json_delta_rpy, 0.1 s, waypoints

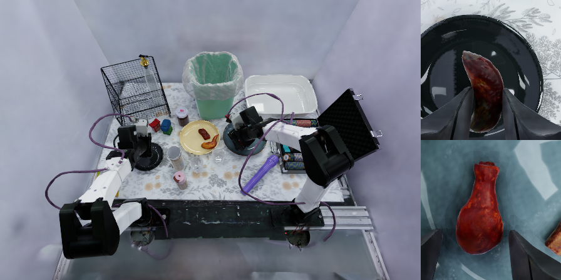R 328 -105 36, 34 35 -87, 70 -71 -2, 54. L 282 321 84, 68 1 -73, -2 -100 -2, 22. Camera -119 25 848, 50 1 -87, 0 -100 -2

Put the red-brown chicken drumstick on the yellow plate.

{"right": {"position": {"x": 5.5, "y": -0.3, "z": -4.1}, "rotation": {"roll": -0.8, "pitch": 0.2, "yaw": -1.0}, "grip": 0.41}, "left": {"position": {"x": -0.1, "y": 0.0, "z": -0.9}, "rotation": {"roll": 0.3, "pitch": -0.4, "yaw": -0.1}, "grip": 0.19}}
